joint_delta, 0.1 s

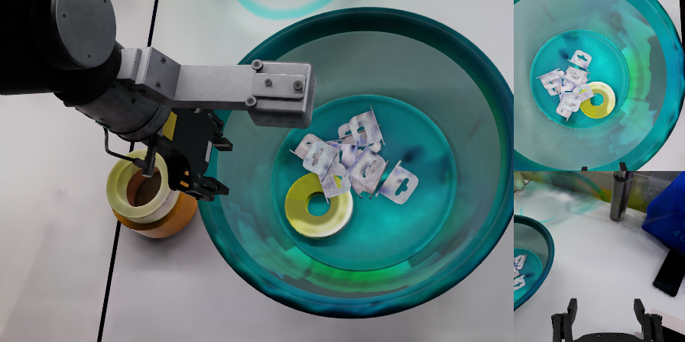R joints -25 40 57 -119 12 55 70, 365 -421 250, 75 30 -59, 39 -92 1, 70. L joints -109 28 113 -106 -61 59 -41, 359 36 164, -1 -11 -99, -100 3 1, 40. Camera 172 -189 724, 29 30 -91, 10 -95 -28

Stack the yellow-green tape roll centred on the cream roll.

L540420460526368585644501
